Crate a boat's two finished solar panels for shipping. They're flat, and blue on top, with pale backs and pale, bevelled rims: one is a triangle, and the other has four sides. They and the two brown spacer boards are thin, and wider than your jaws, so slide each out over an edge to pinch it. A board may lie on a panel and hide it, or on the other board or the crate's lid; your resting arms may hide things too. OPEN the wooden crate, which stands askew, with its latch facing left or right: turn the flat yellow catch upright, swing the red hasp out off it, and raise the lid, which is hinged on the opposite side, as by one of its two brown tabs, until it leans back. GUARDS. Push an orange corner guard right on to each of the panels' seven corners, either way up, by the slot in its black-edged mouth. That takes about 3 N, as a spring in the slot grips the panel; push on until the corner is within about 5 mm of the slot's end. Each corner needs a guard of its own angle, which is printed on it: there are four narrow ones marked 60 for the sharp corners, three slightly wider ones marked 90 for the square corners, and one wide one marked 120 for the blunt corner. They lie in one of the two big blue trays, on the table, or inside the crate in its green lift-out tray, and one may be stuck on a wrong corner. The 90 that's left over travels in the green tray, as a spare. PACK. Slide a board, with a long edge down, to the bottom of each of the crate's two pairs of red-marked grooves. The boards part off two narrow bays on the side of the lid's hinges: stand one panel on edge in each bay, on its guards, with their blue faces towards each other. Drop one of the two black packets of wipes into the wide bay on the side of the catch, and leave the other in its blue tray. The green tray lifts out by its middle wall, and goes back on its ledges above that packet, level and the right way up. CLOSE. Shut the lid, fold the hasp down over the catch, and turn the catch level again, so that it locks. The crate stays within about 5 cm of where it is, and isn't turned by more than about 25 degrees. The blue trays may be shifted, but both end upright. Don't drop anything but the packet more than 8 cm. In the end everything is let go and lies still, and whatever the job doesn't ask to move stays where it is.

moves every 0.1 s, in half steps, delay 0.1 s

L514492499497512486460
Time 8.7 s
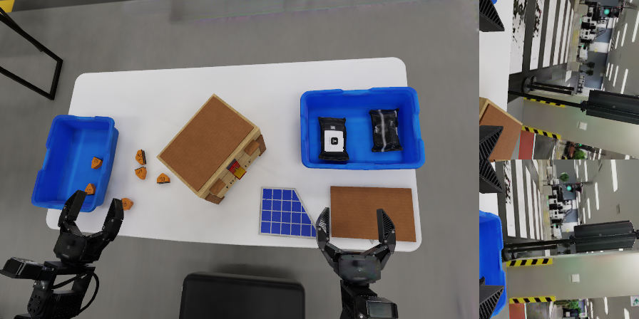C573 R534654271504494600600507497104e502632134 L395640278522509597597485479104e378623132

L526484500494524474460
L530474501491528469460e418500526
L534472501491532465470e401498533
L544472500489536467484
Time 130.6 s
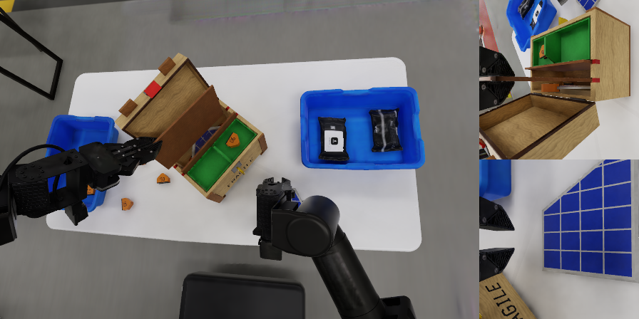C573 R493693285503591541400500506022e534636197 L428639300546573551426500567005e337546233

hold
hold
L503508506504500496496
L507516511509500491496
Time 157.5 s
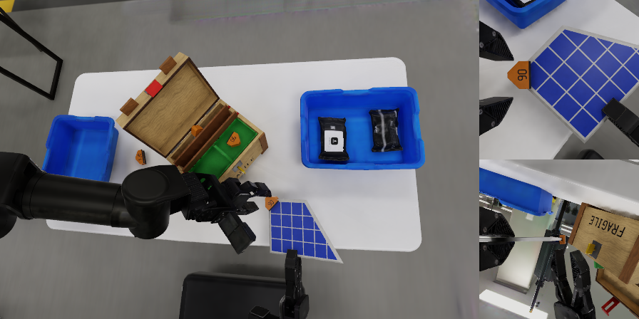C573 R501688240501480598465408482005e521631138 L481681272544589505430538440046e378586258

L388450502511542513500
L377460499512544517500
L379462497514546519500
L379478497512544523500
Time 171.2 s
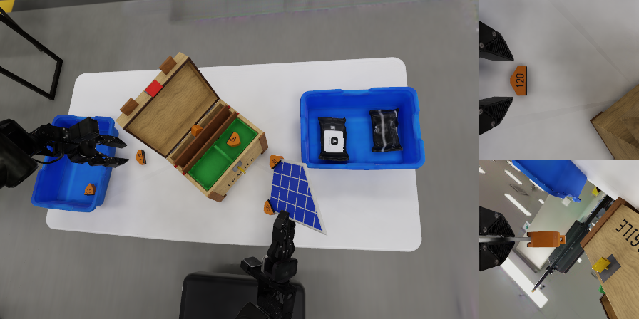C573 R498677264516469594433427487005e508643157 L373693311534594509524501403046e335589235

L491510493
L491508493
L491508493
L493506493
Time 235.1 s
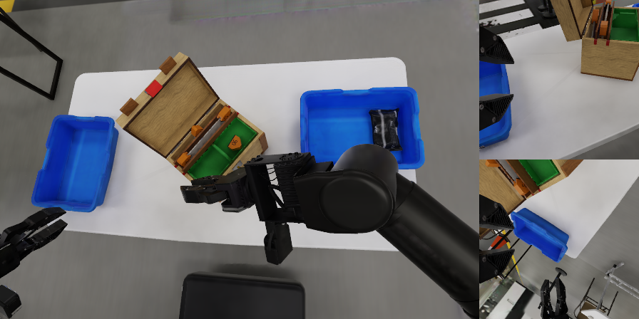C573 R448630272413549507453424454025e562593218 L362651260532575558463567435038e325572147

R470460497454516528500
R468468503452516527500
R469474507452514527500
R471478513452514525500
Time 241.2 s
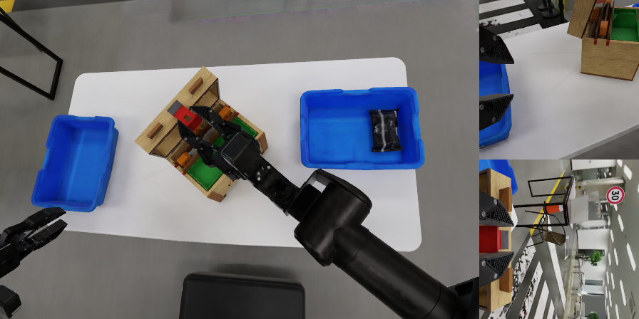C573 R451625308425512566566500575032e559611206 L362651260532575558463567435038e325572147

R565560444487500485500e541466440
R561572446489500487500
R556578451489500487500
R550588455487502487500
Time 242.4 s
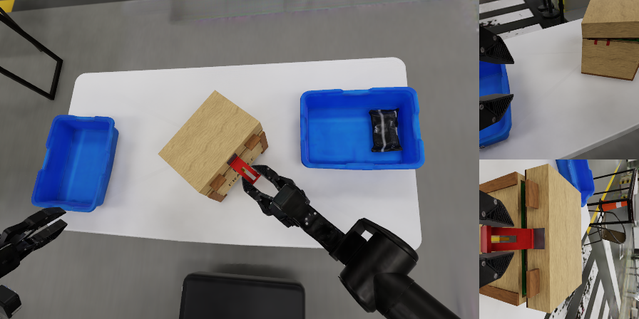C573 R476669287433544560566500575032e568604189 L362651260532575558463567435038e325572147

R496556498496500496500
R494564501495500494500e476544500
R494570503493500495500e472546503
R485564511494500497500
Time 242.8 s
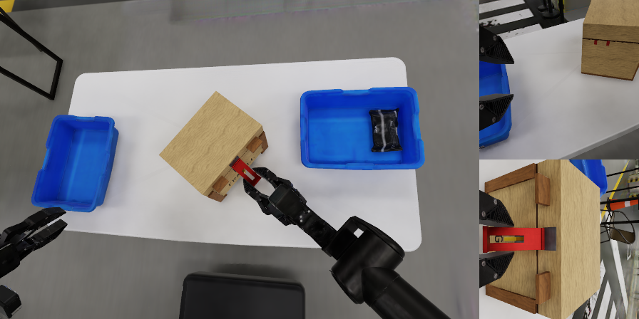C573 R474680288434547559566499575032e564610191 L362651260532575558463567435038e325572147

R478560518494500497500
R474548523496500496500
R470536525
R483522514
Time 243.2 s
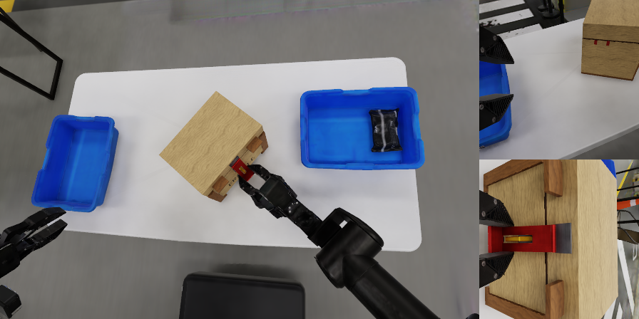C573 R469689293435549558566500575032e558618194 L362651260532575558463567435038e325572147

R496510502
R502506498
R502506498
R502506498
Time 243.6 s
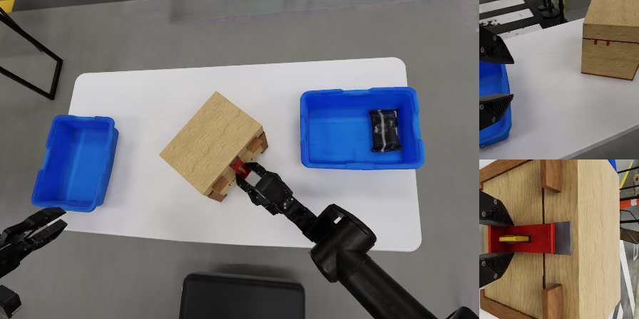C573 R467690294435549558566500575032e556620196 L362651260532575558463567435038e325572147

R502506498
R502506498
R502506498
R502506498
R502506498
R502506498
R502504498
R502504498
R502504498498500500514
R502504498498500500510
R496494500502500502507
R494490501
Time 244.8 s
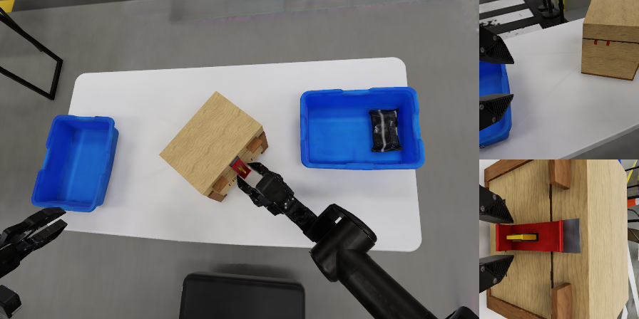C573 R468692294436551557567500575041e555620196 L362651260532575558463567435038e325572147

R496492500
R498494500
R498496502
R506486497
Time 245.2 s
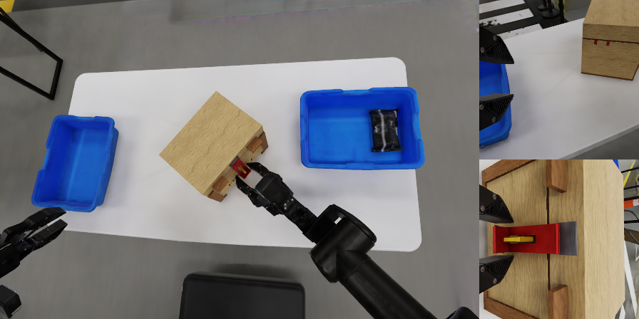C573 R468691293435550557566500575041e556620195 L362651260532575558463567435038e325572147

R511474493
R514466495
R510460497500498500500
R504474500
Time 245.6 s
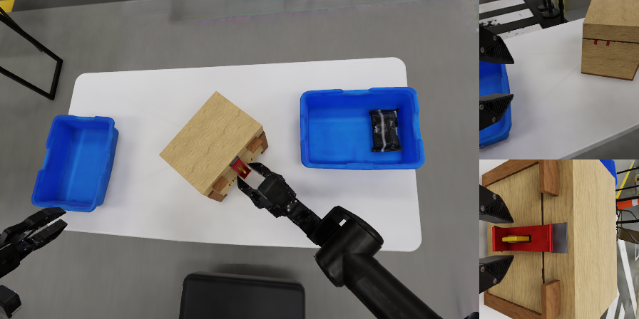C573 R470686292435550557566500575041e558617194 L362651260532575558463567435038e325572147

R502488502
hold
hold
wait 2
R500498502500500500468
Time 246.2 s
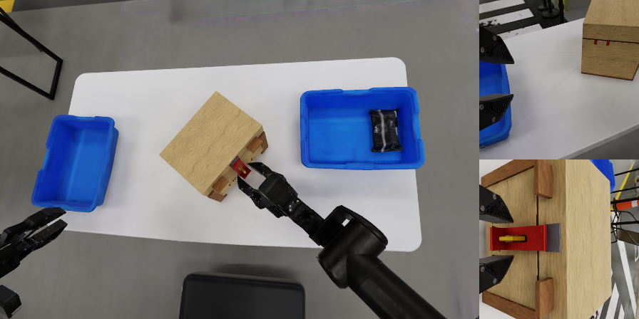C573 R470684292435550557566500575041e560616194 L362651260532575558463567435038e325572147

R500498502500500500468
R500498502500500500476
R500498502500500500492
hold
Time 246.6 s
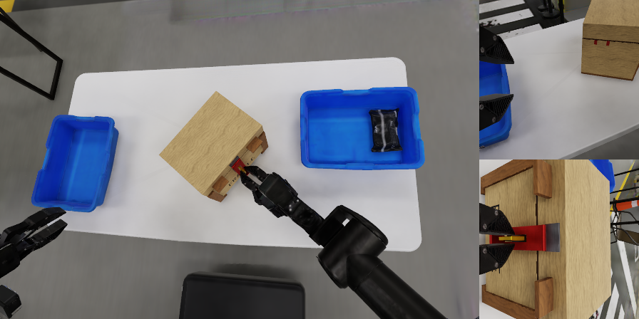C573 R470684292435550557566500575010e560616194 L362651260532575558463567435038e325572147

hold
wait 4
R491500507
R483500516
R485500511
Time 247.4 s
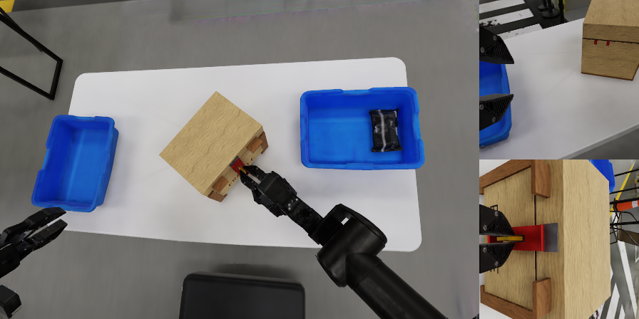C573 R469684293434550557566500575009e559616195 L362651260532575558463567435038e325572147

R496502504
R502504498515500487500
R506504495530500473500
R505504493537500468500
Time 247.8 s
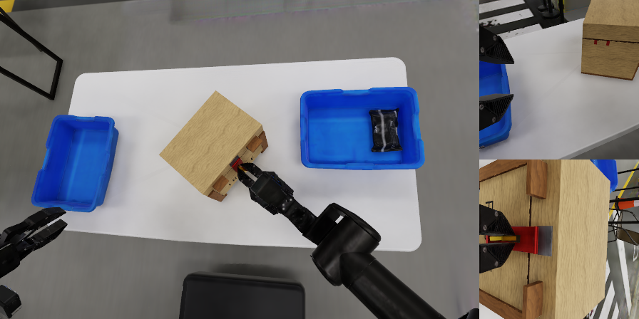C573 R468683294438549561565489575009e559617195 L362651260532575558463567435038e325572147

R503504494539500464500
R501504494539502464500
R501504494539502464500
R497506494541500464500
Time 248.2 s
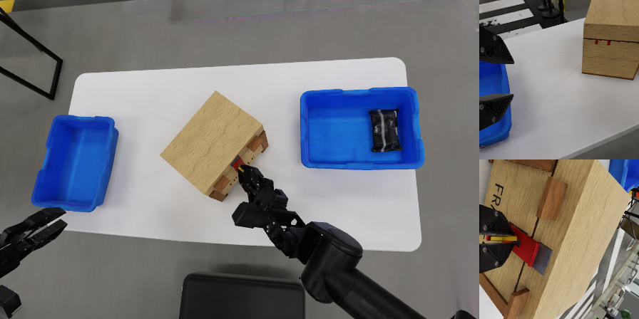C573 R469683294451544575557451566009e558618194 L362651260532575558463567435038e325572147

R497506494541500464500
R497506494539500466500
R498506496539500466500
R498506496539500464500e471532491
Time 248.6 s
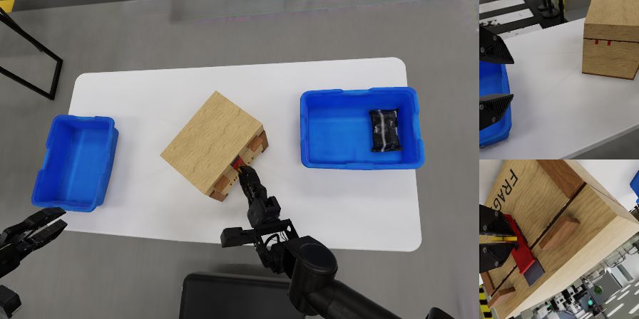C573 R469683294461530587539420545009e555622193 L362651260532575558463567435038e325572147

R498506496539500464500e467534491
R499506494541502466500
R499506494541500464500
R500506496537500466500
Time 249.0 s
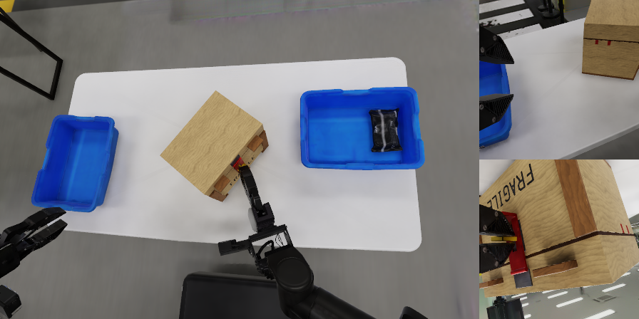C573 R469683294467511594515403517009e548628193 L362651260532575558463567435038e325572147

R498504498531500471500
R498506498517500484500
R498506498
R496502496
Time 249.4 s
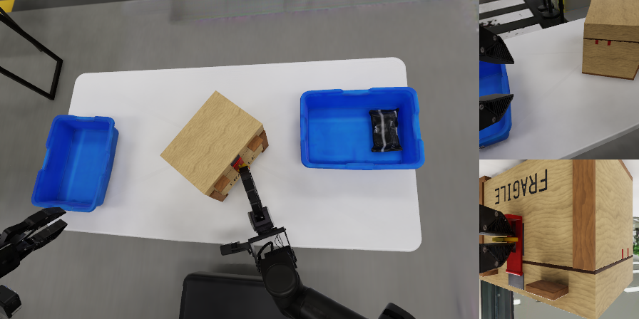C573 R470683294468499595499400499009e544631194 L362651260532575558463567435038e325572147

R496502496
R496502496
R496500496
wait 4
R500500500500500500514
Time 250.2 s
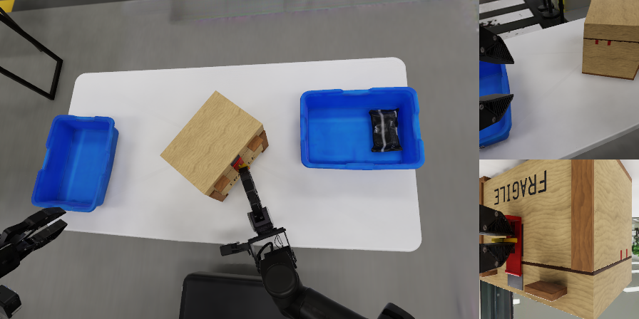C573 R469683294468499595499400499009e543632194 L362651260532575558463567435038e325572147

R500500500500500500514
R500500500500500500510
hold
hold
